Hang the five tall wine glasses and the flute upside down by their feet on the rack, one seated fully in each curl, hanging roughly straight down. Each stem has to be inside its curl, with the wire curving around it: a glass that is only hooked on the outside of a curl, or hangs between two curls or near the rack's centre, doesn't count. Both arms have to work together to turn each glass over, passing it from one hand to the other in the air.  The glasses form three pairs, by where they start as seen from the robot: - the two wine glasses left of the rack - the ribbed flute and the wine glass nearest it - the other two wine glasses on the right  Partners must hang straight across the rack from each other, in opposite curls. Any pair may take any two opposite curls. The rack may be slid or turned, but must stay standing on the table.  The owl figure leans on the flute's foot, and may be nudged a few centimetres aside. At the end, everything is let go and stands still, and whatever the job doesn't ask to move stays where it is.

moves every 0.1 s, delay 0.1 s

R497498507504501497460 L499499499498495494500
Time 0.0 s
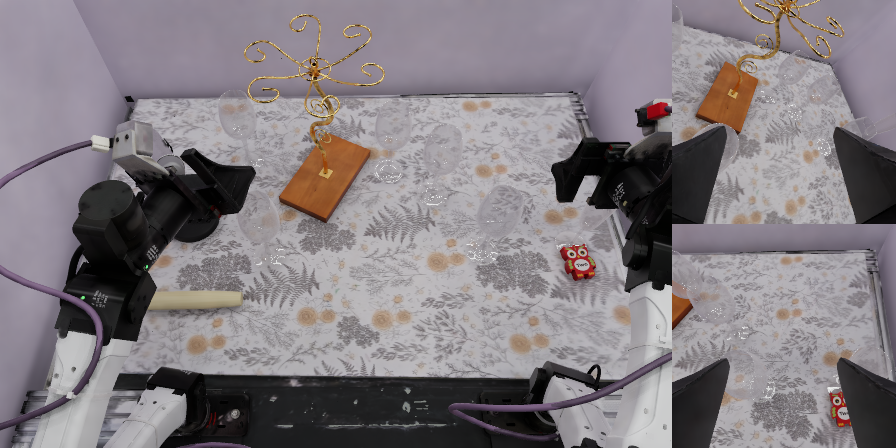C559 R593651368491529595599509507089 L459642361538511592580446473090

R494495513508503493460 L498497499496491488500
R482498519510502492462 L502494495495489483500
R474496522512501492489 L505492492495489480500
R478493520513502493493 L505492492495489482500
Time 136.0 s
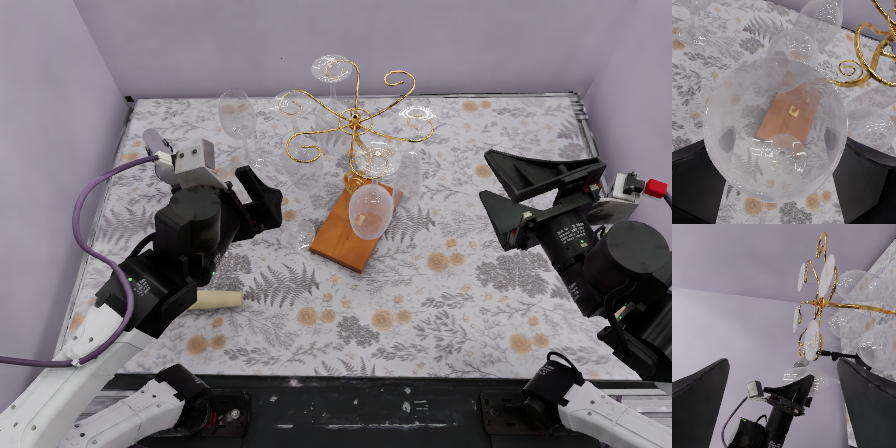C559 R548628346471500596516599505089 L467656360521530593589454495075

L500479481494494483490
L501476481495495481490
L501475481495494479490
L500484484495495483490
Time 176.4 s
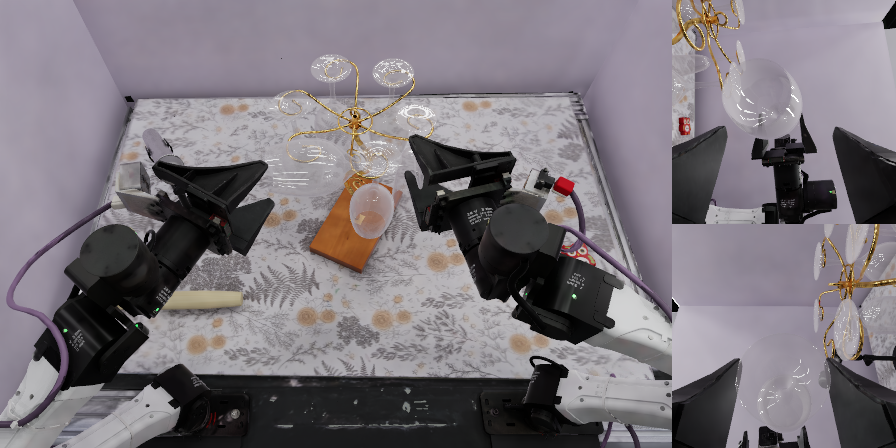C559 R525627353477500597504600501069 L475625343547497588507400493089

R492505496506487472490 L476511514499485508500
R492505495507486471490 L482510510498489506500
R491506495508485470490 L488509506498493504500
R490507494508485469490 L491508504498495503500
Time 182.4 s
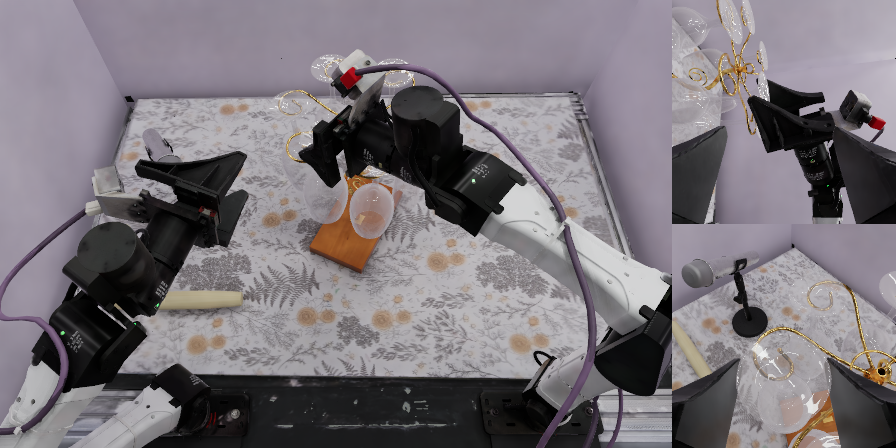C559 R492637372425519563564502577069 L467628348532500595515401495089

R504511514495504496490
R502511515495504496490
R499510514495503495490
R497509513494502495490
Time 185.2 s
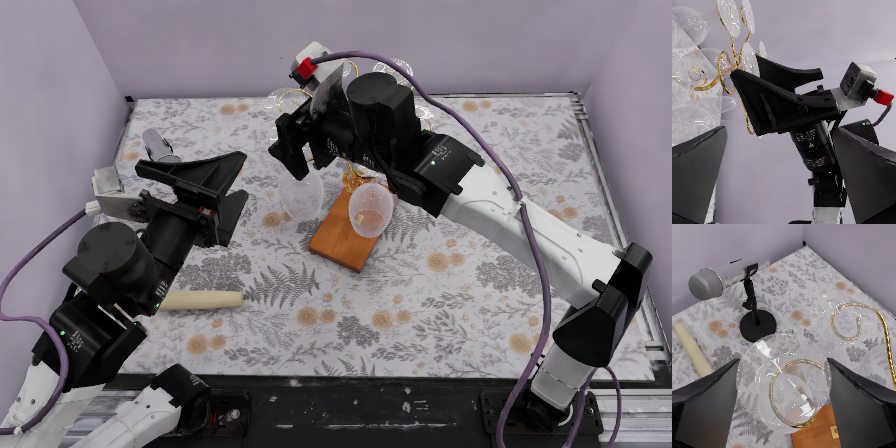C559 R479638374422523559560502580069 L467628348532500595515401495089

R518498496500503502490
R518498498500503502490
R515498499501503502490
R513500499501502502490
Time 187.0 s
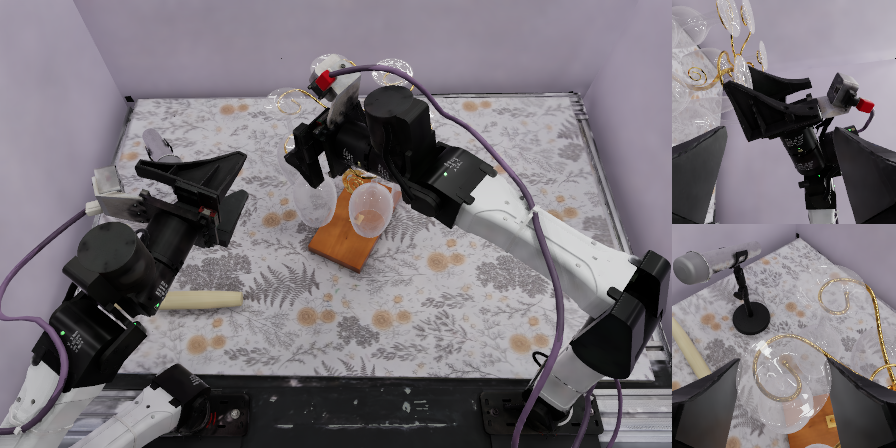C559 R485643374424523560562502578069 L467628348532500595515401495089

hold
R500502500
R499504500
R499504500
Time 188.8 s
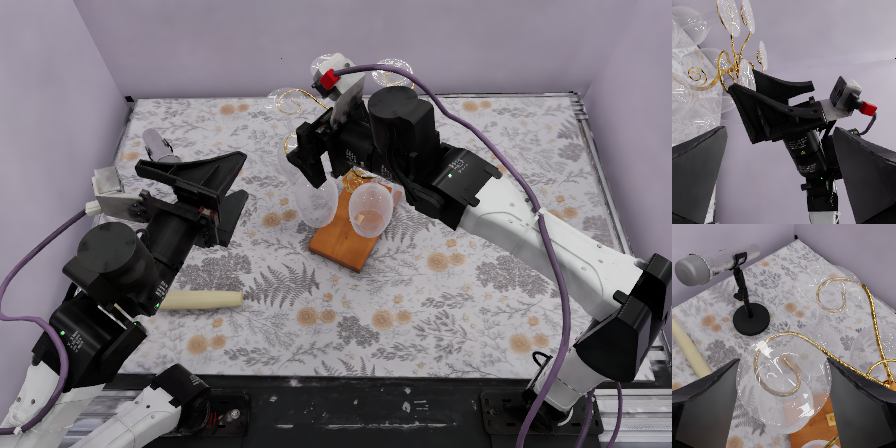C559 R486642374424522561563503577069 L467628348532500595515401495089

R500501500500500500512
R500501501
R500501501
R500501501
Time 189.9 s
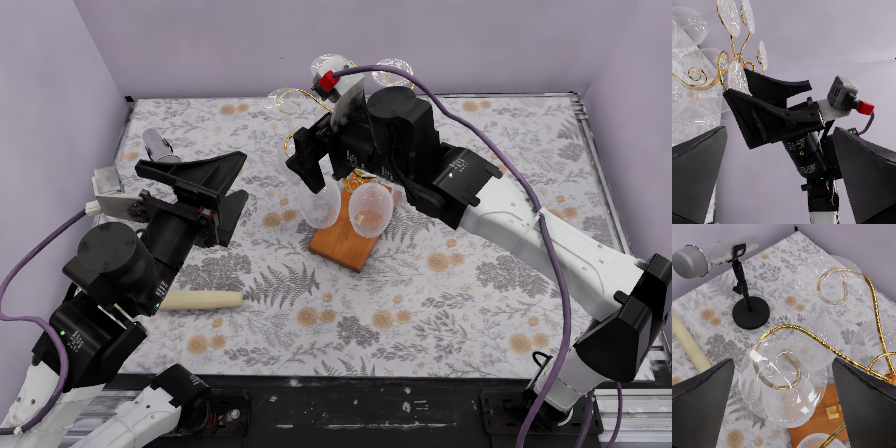C559 R487641373425526561563503577081 L467628348532500595515401495089

R520470484
R526475478500498498500
R534476471499498498500
R540472467499498498500
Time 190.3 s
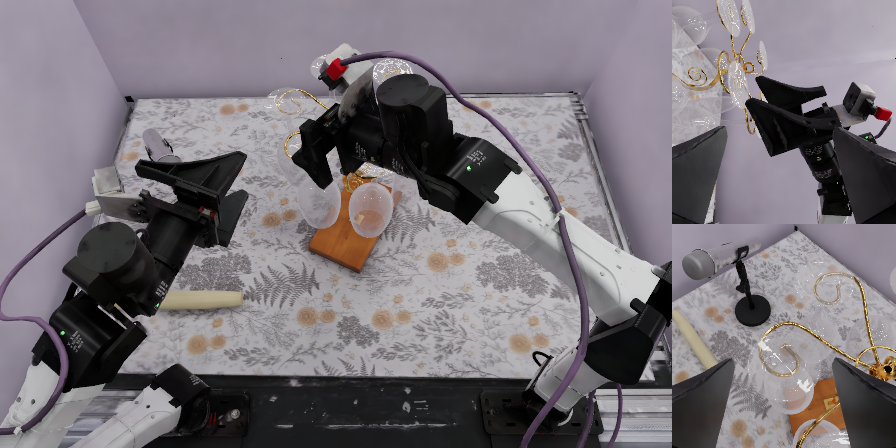C559 R490636370425527560563503577081 L467628348532500595515401495089

R537476470499498498500
R535480474
R530484479499499498500
R527486482
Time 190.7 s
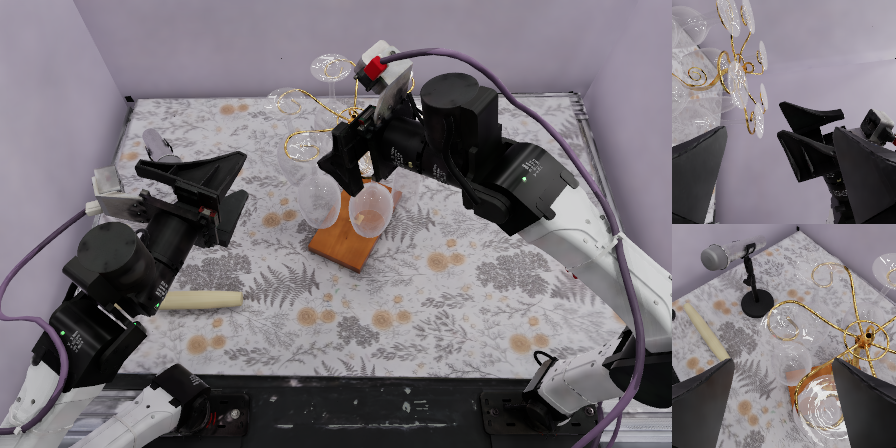C559 R500629361424527560563504578081 L467628348532500595515401495089

R524484483501500499500
R521483485
R520477485503500502500
R519471486505500504500
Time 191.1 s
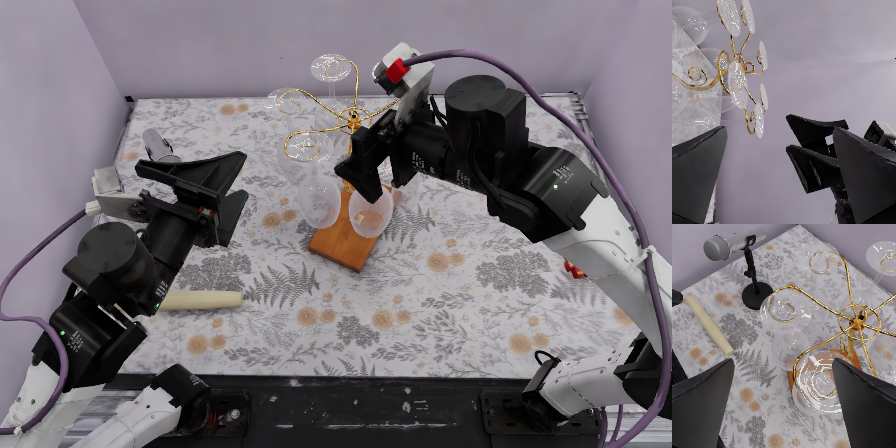C559 R506627357425528560563504578081 L467628348532500595515401495089

R515474489504500504500
R512478493504501503500
R509484495503500502500
R506490497
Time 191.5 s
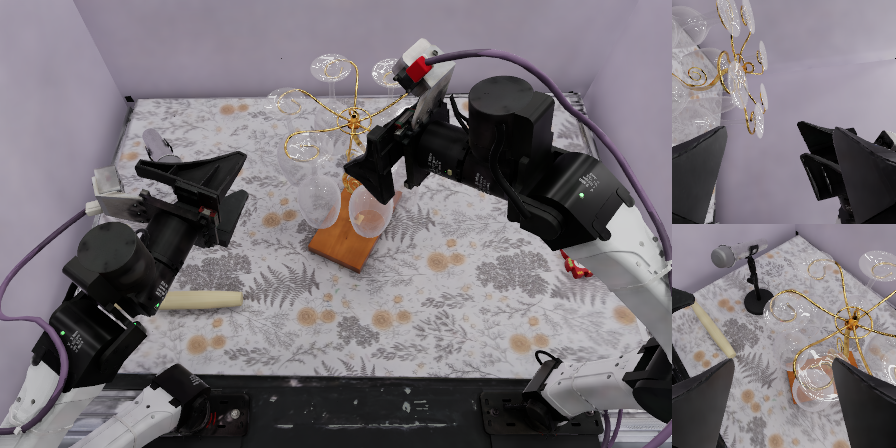C559 R508622355424524560563504578081 L467628348532500595515401495089

R505491498
R506491498
R506491498
R504492498
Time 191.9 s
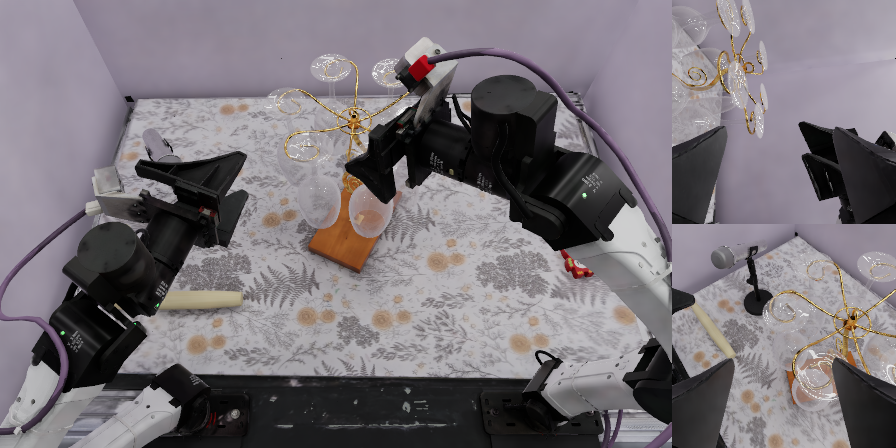C559 R508622355424523561563503578081 L467628348532500595515401495089

R503496498
R501499499
R500502500
R499502500
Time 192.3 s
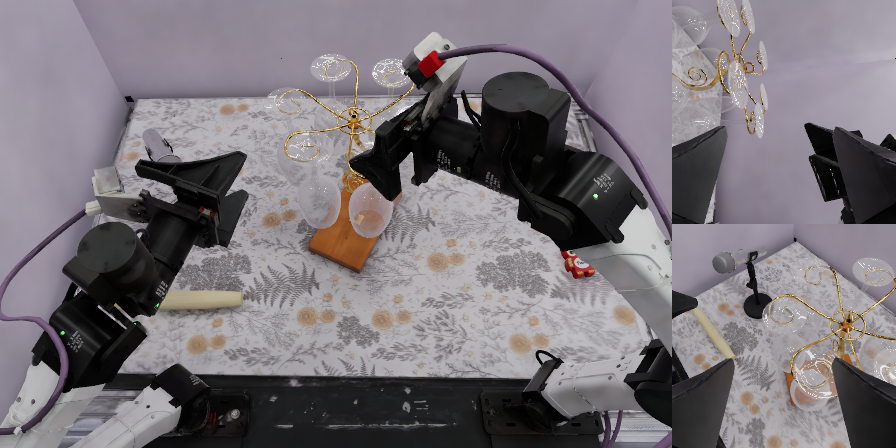C559 R510620354424522561563503578081 L467628348532500595515401495089

R499502500
hold
hold
hold
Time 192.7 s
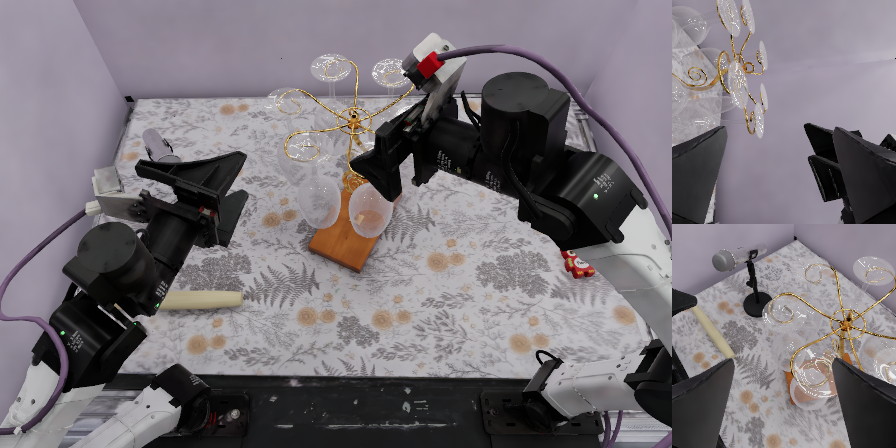C559 R510620354424522561563503578081 L467628348532500595515401495089

hold
hold
hold
hold
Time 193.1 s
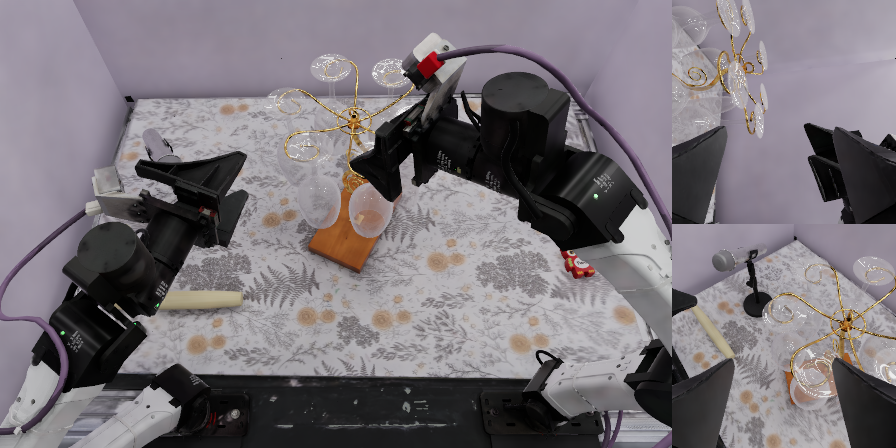C559 R510620354424522561563503578081 L467628348532500595515401495089

hold
hold
hold
hold
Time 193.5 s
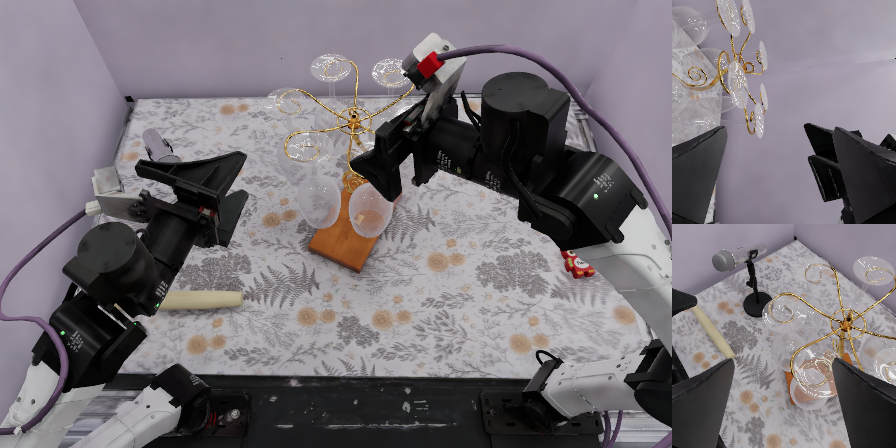C559 R510620354424522561563503578081 L467628348532500595515401495089

done
